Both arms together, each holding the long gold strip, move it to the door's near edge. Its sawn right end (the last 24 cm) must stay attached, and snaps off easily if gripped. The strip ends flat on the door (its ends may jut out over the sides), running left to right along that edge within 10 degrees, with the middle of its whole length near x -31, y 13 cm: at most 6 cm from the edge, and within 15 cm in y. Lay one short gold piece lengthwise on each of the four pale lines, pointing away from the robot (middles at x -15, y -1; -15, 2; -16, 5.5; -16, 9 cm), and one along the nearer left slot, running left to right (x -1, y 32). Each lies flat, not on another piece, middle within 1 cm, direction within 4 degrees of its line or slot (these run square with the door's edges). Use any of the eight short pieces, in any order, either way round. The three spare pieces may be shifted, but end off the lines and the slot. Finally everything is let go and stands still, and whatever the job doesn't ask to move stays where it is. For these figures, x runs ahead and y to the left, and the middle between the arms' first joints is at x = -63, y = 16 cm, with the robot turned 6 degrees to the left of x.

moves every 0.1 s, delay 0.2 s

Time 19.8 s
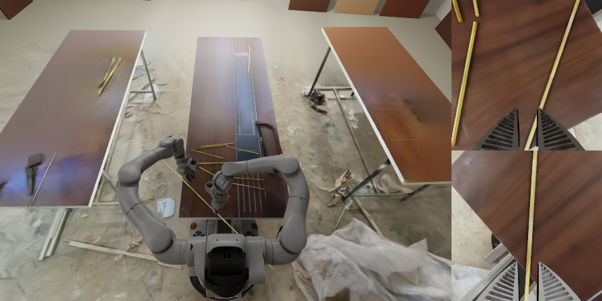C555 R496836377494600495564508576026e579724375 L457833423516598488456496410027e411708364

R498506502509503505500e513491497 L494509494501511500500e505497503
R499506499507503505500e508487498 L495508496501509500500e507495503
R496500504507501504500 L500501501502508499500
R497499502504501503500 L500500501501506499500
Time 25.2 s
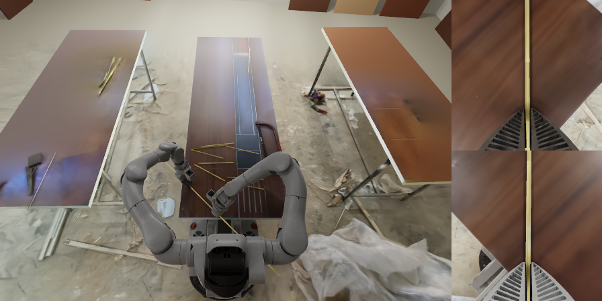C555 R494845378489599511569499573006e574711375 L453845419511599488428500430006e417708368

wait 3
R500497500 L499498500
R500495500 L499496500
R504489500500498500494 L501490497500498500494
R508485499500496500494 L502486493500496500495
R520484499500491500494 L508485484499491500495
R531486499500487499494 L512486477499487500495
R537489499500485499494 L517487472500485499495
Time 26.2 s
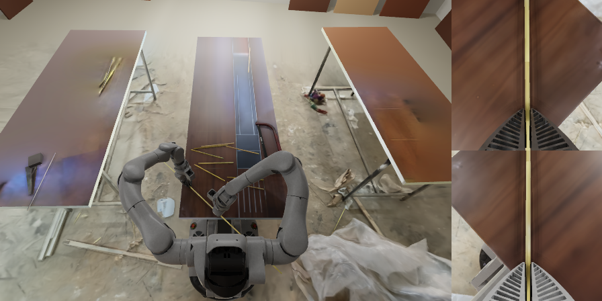C555 R496842377488599511566500575006e577708374 L453843417510599489431499428006e415705366

R539491500500484499494 L519489470500484499495
R531493499500488499494 L517492476500487499495
R530494500500488499494e529496487 L518494476500488499495
R533496499500486500494e533499485 L520496471500486499495
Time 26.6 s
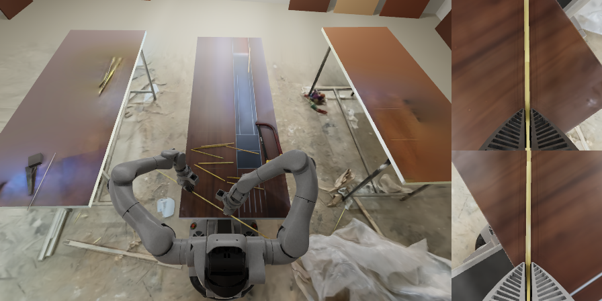C555 R509839376487599508550500587006e588702370 L458839407512599491447499416006e408699360

R530497498500488500494 L518496473500488499495
R528497499500489500494 L518497474500488499495
R530498500500487499494 L521498471500486499495
R526498500500489499494 L519498474500488499495
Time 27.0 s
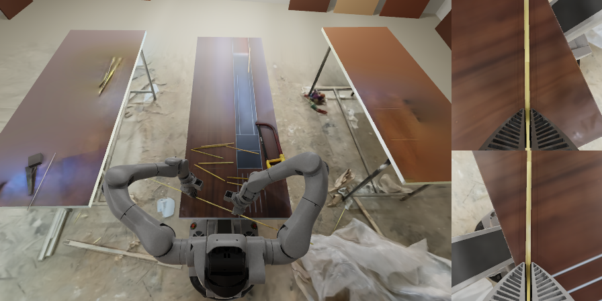C555 R520838376485599506533499594006e599701365 L465839397513599494462499407006e405697357

R525500499500489499494 L520500474499489499495
R528501499500488499494 L523502471499488499495
R524501498499490499494e520503485 L520503473499490499495
R519501499499492500494e517505487 L517504477500491499495
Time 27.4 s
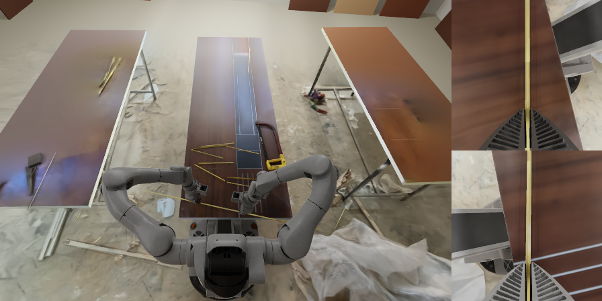C555 R530839376485599504517499599006e606699360 L472839388515599496479500402006e403698355

R516503499500492500494 L515505480500492500495
R513503498500494500494 L513505482499494500495
R506500498500496500494 L506504488499496500495
R504501499500497501494 L505505491499497500495
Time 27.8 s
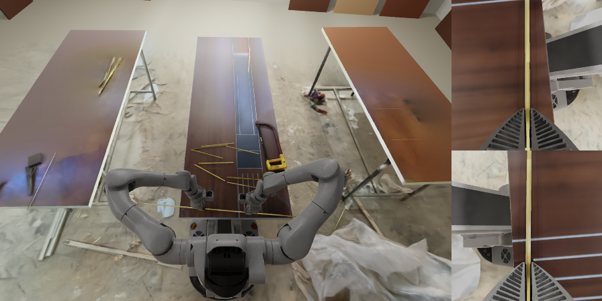C555 R538841376485599502504499600006e612700355 L479840380516599499492500400006e404701357

R504503500500497501494 L505505491499497500495
R504503500499498500494 L505505492500497500495
R502501500 L503503495
R501502500500499500494 L502504495
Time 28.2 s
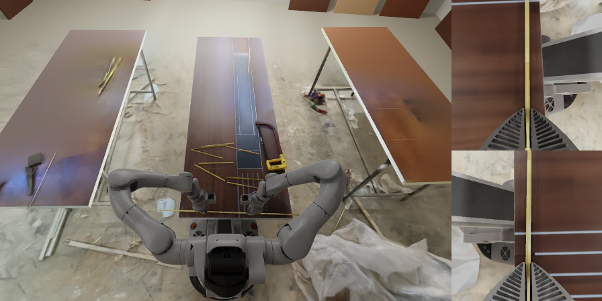C555 R540842376485599501500499600006e614700353 L481842377516599499496500400006e404704358

R501504500 L502504496499499500495
R501504499e504507498 L502503496
R500504500e504508498 L502503497
R501504500 L502503498
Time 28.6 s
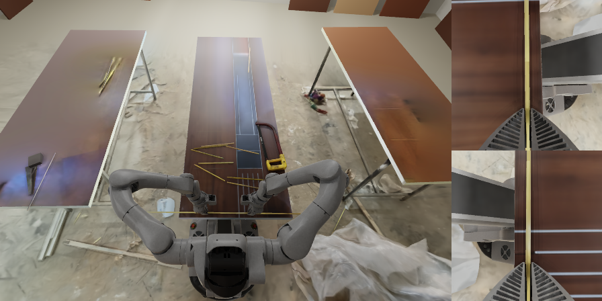C555 R541843375485599500498499600006e614701353 L482843376516599500497500400006e405705359

R502504500 L503503498
R502503501 L503503499
R501501502 L503501500
R501500502 L502500500
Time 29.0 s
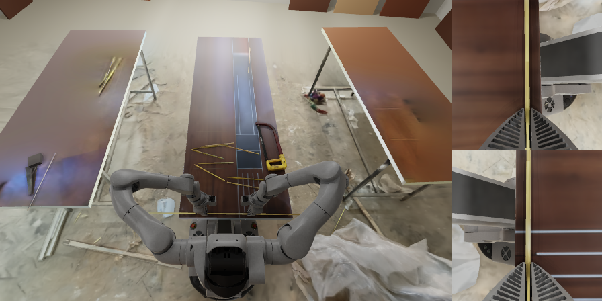C555 R541845375485599500498500600006e614703353 L482845375515599499497500400006e405706360

R501500502 L502499500
R501499502 L502499500
R501499502 L502499500
R501499502 L502499500
L502500500
L502500500
R501500501500499500517 L502499500500499499517
R501500501500499500517 L502499500500499499517
R500499500500500500514 L501500499500500500515
hold
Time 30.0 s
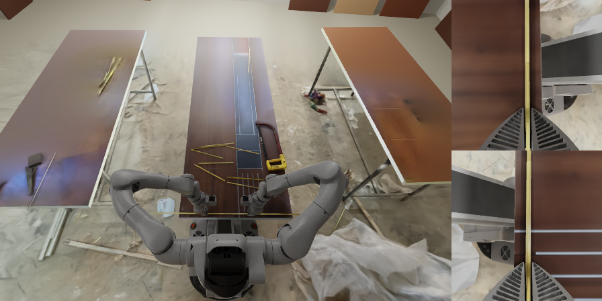C555 R541845375485599500498499600013e614703354 L482845376516599500498500400013e405707360

hold
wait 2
R500495500 L499493500
R500489501 L499487501
R500486512500500501500 L492479509500499498500
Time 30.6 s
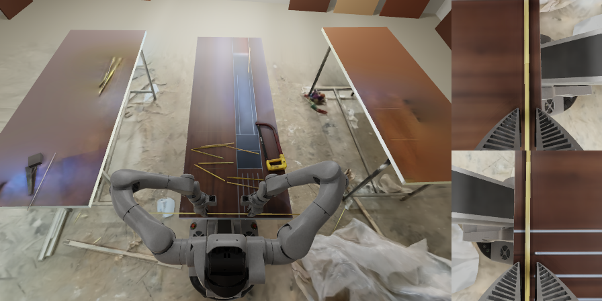C555 R541845376485599500498499600020e615703353 L482845375516599499498500400021e405706359

R501485524500501502500 L485475516
R499488534501501504505 L480477526501499496505
R495491536501501505505e504506497 L478482530501499496505
R496493534501501504500e503509499 L478484529501498495500
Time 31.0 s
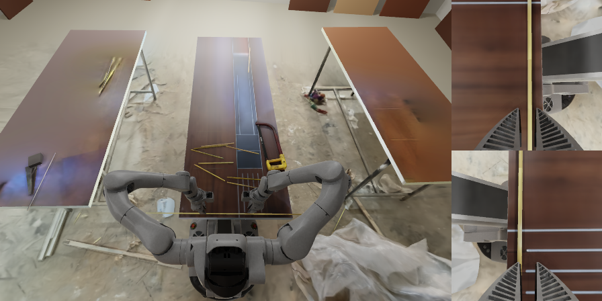C555 R541840381483599500498500600021e615701352 L478838378518598498498498400022e401702354

R497497531500502504500 L477487530501498495500
R496499531500501504500 L476489530501498495500
R496499531500501504500 L476490530501498496500
R496500531500501504500 L475492529501498496500
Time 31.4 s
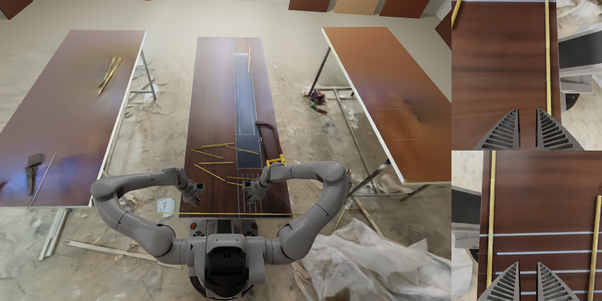C555 R540837394478598501500499600024e616703352 L469833388523597498500498400025e394700345

R497501532500501504500 L474494529501498496500
R497501530500500504500e498516506 L475495528501499496500
R497502530501500504500e498518506 L474496527501499496500
R498505529500501504500 L473497527501499496500
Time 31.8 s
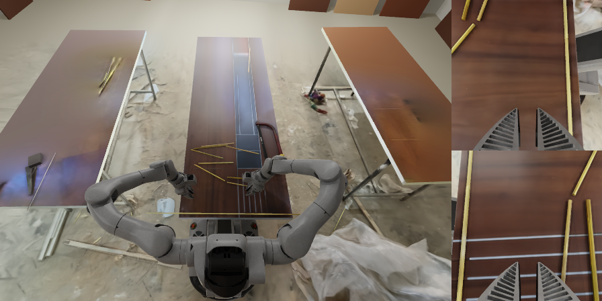C555 R539836407473596501502499600024e614706355 L460830399529596500502499400025e390701340

R498505529500501504500 L473499526500499496500
R497505530500501504500 L473500526500499496500
R497506528500500504500 L474501525500499497500
R497507525500500503500 L477501521500499497500
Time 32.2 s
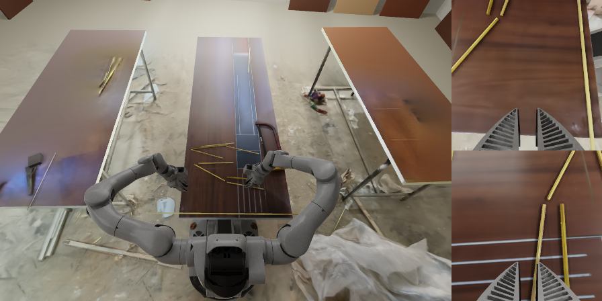C555 R538836420468595503504499600024e612712357 L450828410535594501504500400025e389702340

R498506517 L485501514
R497506513500500502500e496515504 L488502510
R497506511e497515503 L490501509500500498500
R500508508499500502500 L491501509
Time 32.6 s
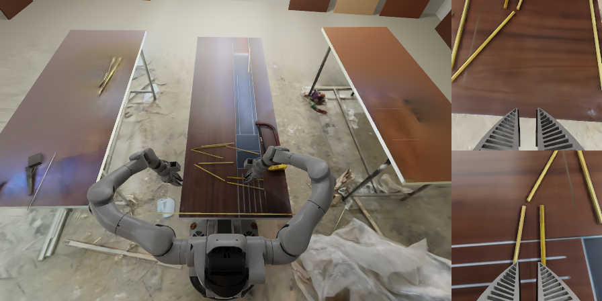C555 R538837429465594503505498600024e609717361 L442828418538592502505500400025e391704343

R499506507 L492502507
R498505507 L494501505500500499500
R498504504 L496501503
R498504502 L497501502e505498506
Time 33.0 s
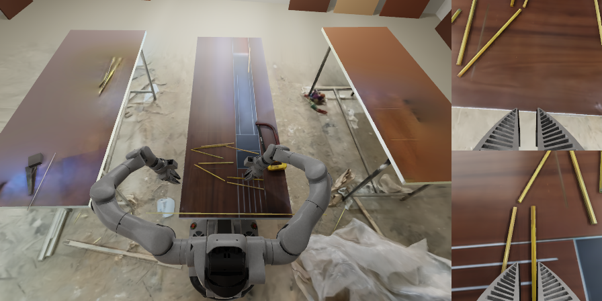C555 R538839433463593503506499600024e608721362 L438829421540592502506500400025e392705345

R497504502501499501500 L497501502e505498507
R497504502 L497498507
R498504503 L497499506500500499500
R499504503 L497501504
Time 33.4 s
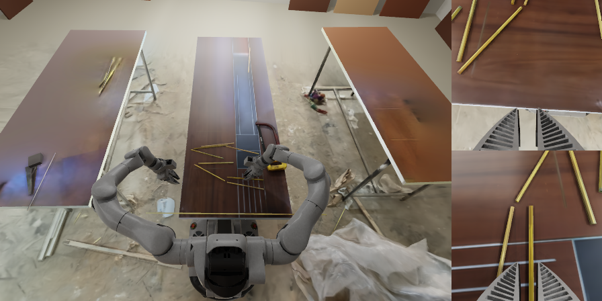C555 R537840434463593503505499600024e607723363 L436829422540592502506500400025e393705346

R499503501 L498501502
R498502500
R498501500
hold
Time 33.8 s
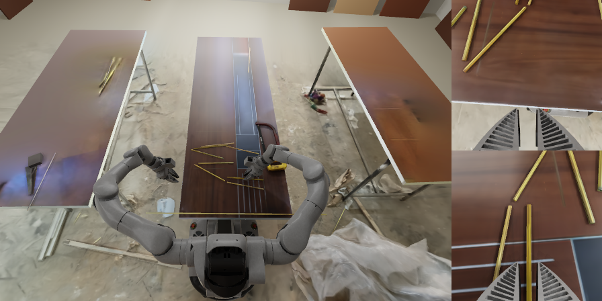C555 R538841435463593503506499600024e606724363 L435829424541591502506500400025e394706348

hold
hold
hold
hold
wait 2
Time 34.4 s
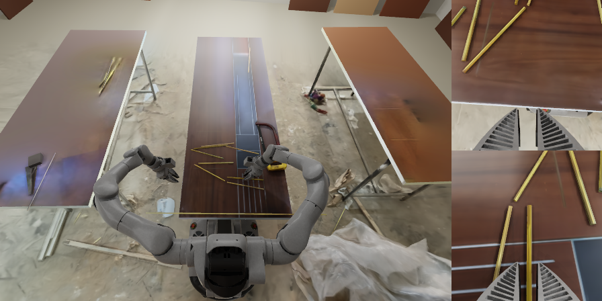C555 R537842435462593503505498600024e606724363 L436829424541591502506499400025e394706348

R499502501500500501500
R499504502
R499504501
R499504500
R499504499
R500504499499500500493
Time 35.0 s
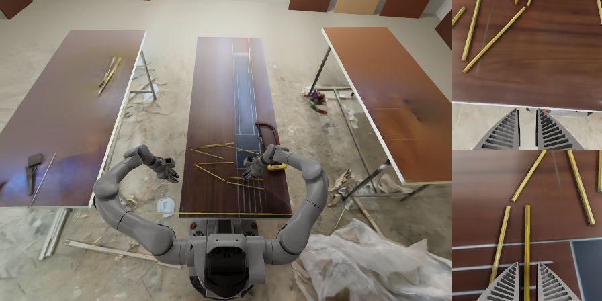C555 R537843436462592504505498600024e606725363 L436829424541591502506499400025e394706348

R500503500499500500493
R500502499500500500495
hold
hold
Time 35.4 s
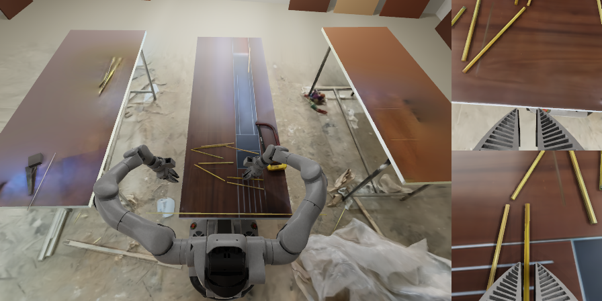C555 R537844436462592503505499600017e605726364 L436829424541591502506499400025e394706348

hold
hold
R501501500
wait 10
R500501500
hold
hold
hold
hold
hold
R500501500500500500483
R500501500500500500483
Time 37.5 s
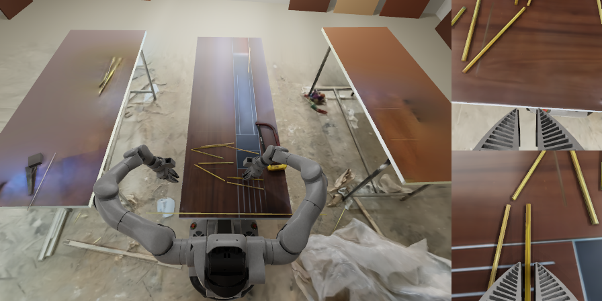C555 R536844436461592503505499600017e605726363 L436829424541591502506499400025e394706348

R500501500500500500494
R500501500500500500494
R500500500500500500494
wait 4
R499494500
R498487499
R487480495
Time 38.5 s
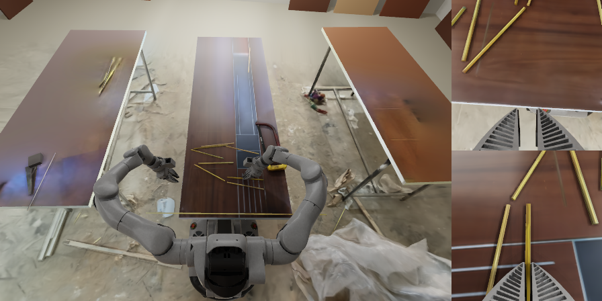C555 R536844436461592503505498600006e605726363 L436829424541591502506499400025e394706348

R478478490
R471482487
R468487487
R467491486
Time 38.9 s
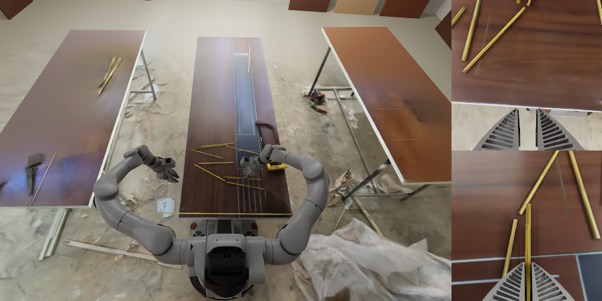C555 R530838433461592503504498600006e605722364 L436829424541591502506499400025e394706348

R480494491e496501503
R480497491e496505503
R476502486
R469502481
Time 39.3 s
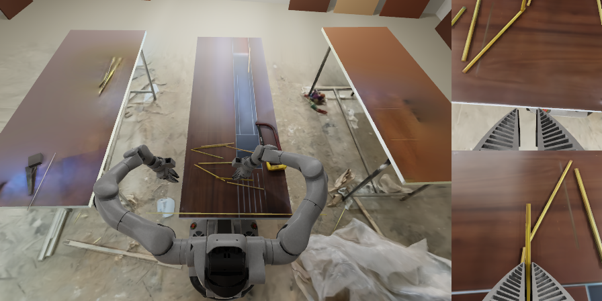C555 R518834429461592504504497600006e603720365 L436829424541591502506499400025e394706348

R481501487
R481503488
R473505487
R469506483
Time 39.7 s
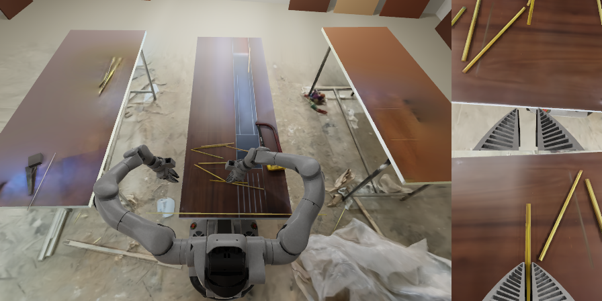C555 R508835425461592504504498600006e600721367 L436829424541591502506499400025e394706348

R481505487e491509505
R486507489e493511503
R489511490
R489510490
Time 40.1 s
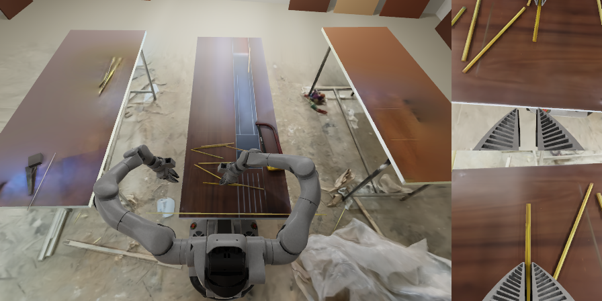C555 R498836421460592504504498600006e595723370 L436829424541591502506499400025e394706348

R490507492
R495504495
R498505497
R499506498
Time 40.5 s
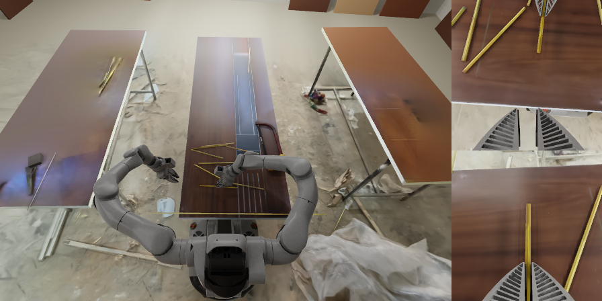C555 R493839418461592504504498600006e592726371 L436829424541591502506499400025e394706348

R499507497
R499506498
R500503499
R501502499
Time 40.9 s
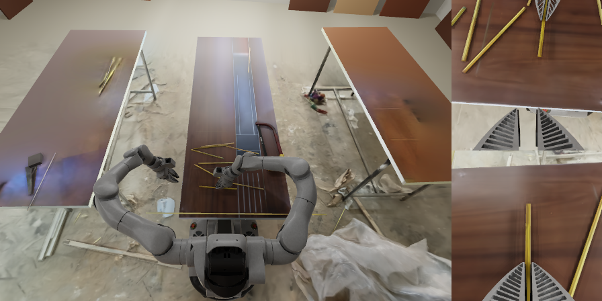C555 R492841417461592503504498600006e591727371 L436829424541591502506499400025e394706348

R501502500
R501503500
R501503500
R500502500
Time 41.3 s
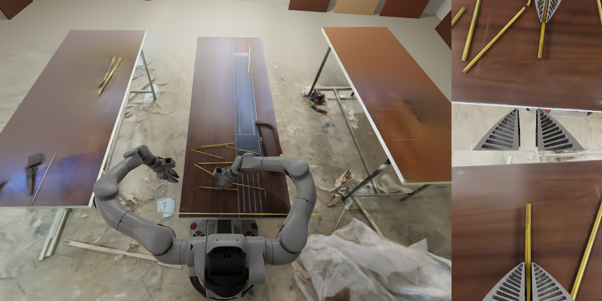C555 R492843417461592503504498600006e591728371 L436829424541591502506499400025e394706348

R500502500
hold
hold
hold
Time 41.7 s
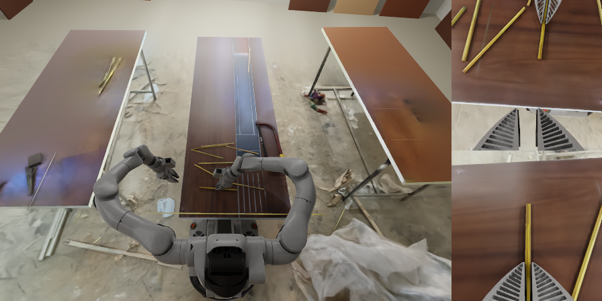C555 R492844417461592503505499600006e591728371 L436829424541591502506499400025e394706348

hold
R500500501500500500516
R500500500500500500516
R500500500500500500514
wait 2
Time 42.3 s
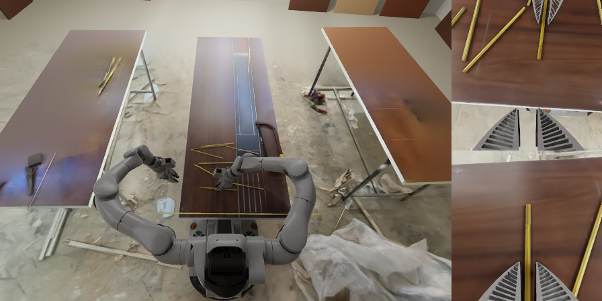C555 R492844417461592503505498600019e591729371 L436829424541591502506499400025e394706348

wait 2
R501494499
R501489500
R513484503500502500500
R524482504
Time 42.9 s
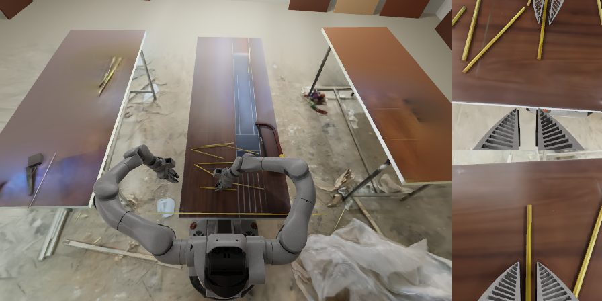C555 R492843417461592503504498600020e591728371 L436829424541591502506499400025e394706348

R535487506499504499505
R540492508500504499505
R534495507500504499500
R532495507500503500500e521503487
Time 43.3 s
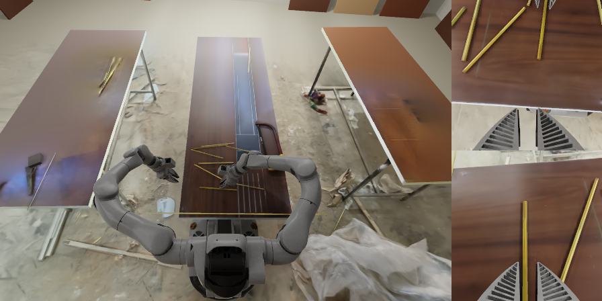C555 R500837418461592504507499600023e598724368 L436829424541591502506499400025e394706348

R535497507500503500500e523505485
R533501504499504500500
R532504503499504499500
R531504504499503499500
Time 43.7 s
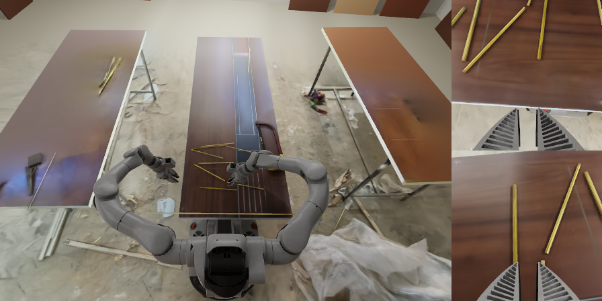C555 R513836421461592506511498599024e606724363 L436829424541591502506499400025e394706348

R527502505500503500500
R518500506
R513502504
R511503503500501501500
